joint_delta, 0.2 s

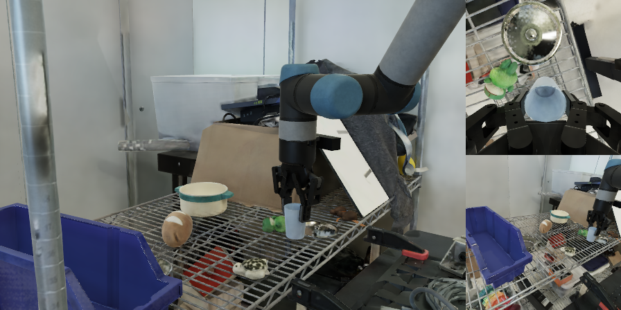R joints -207 -63 115 -142 -90 78, 534 -126 69, -1 0 -100, -97 26 1, 44. Camera 61 604 368, 65 -73 -20, -75 -67 0

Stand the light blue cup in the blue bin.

R540444472584500519460
